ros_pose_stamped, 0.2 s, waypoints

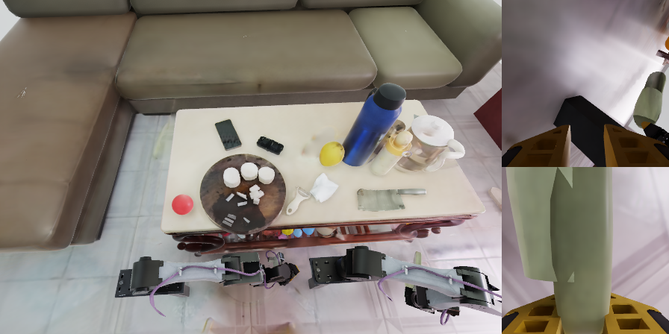R -93 -708 124, 5 -41 -91, -45 -83 34, 16. L 47 -218 72, 12 -78 -61, 43 -51 74, 19. Camera -107 -3 1290, 53 -3 -85, -6 -100 0
right_pose: {position: {x: -0.0929, y: -0.7077, z: 0.1240}, orientation: {x: 0.953, y: -0.219, z: 0.074, w: 0.197}}
right_gripper: {position: 0.0162}
left_pose: {position: {x: 0.0474, y: -0.2182, z: 0.0718}, orientation: {x: 0.868, y: 0.226, z: -0.047, w: 0.439}}
left_gripper: {position: 0.0188}

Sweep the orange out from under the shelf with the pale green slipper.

right_pose: {position: {x: -0.1069, y: -0.7725, z: 0.1417}, orientation: {x: 0.943, y: -0.174, z: 0.027, w: 0.283}}
right_gripper: {position: 0.0005}
left_pose: {position: {x: 0.0465, y: -0.2179, z: 0.0714}, orientation: {x: 0.871, y: 0.225, z: -0.043, w: 0.435}}
left_gripper: {position: 0.0184}
